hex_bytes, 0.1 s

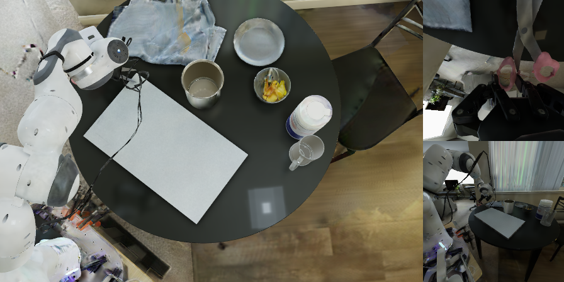R -477 1221 549, -60 75 27, -23 17 -96, 39. Camera 1327, 0 98 19, 100 0 0

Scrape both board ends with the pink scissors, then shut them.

82E7E07E27C08157A3FE9
